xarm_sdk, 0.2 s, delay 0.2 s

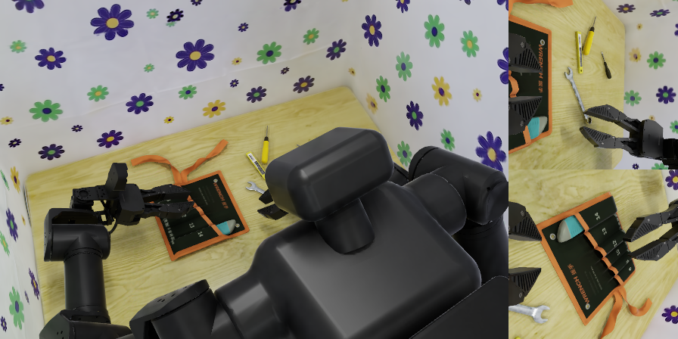R 335 -87 58, 44 59 -68, 79 -62 -3, 32. L 439 75 78, -15 -90 -41, -99 16 0, 28. Camera -203 281 1108, 50 -31 -81, -53 -85 0
right.set_servo_cartesian([335.0, -87.1, 58.0, -177.3, -47.4, 49.8])
right.set_gripper_position(250)
left.set_servo_cartesian([439.1, 75.1, 77.9, 179.6, -65.7, -99.0])
left.set_gripper_position(222)

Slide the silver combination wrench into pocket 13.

right.set_servo_cartesian([320.5, -140.3, 56.6, -179.0, -43.3, 31.4])
right.set_gripper_position(246)
left.set_servo_cartesian([439.3, 75.6, 79.3, 180.2, -65.8, -99.5])
left.set_gripper_position(234)
